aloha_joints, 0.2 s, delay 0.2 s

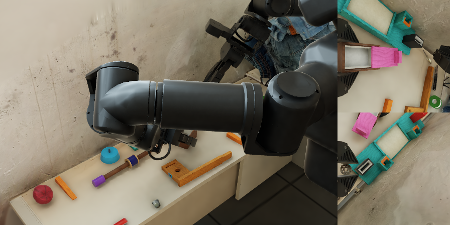R joints -69 -49 72 -106 -95 60 -21, 495 -88 103, 34 36 -87, 71 -70 -1, 21. L joints 77 130 33 -106 73 -6 -7, 419 85 21, 26 -66 -71, -93 -36 0, 48. Camera -318 775 904, 60 -51 -61, -65 -76 0
[1.349, 2.277, 0.574, -1.847, 1.268, -0.102, -0.115, 0.44, -1.209, -0.851, 1.250, -1.853, -1.656, 1.046, -0.370, 0.19]

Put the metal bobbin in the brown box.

[1.349, 2.277, 0.574, -1.847, 1.268, -0.102, -0.115, 0.26, -1.255, -0.775, 1.252, -1.886, -1.450, 1.128, -0.101, 0.13]
